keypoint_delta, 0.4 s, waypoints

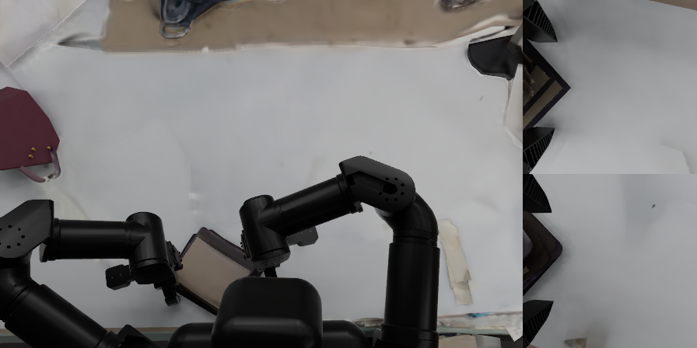R -10 1159 301, 0 100 -1, 27 -1 -96, 94. L -261 1206 269, 0 100 0, -26 0 97, 94. Camera 1198, -2 90 44, 100 2 0

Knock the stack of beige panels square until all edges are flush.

R498504504502499497499501505 L500500500500499501500500501
